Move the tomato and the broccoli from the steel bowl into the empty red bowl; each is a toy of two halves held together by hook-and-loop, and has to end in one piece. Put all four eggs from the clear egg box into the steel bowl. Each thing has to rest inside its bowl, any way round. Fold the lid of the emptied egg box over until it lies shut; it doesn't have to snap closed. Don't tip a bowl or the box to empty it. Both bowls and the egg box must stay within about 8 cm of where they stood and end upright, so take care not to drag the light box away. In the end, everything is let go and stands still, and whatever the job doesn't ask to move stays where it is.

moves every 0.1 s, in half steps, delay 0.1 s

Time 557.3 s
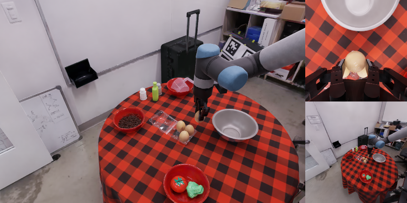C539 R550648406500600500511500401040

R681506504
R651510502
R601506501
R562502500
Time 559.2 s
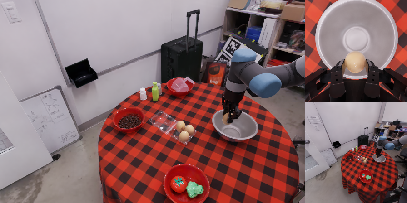C539 R576657407500600501511501401040

R499590496
R499580496
R499558496
R500540494
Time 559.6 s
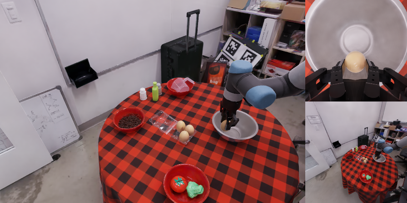C539 R575667407500600501511501401040

R500526494498500499518
R500516494498500499518
R500512494498500499518
R499508496498500499518
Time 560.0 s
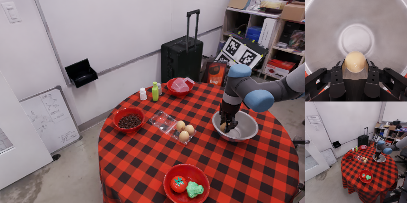C539 R575669407500600500511501401044

R499506496498500499514
R501504498
hold
hold
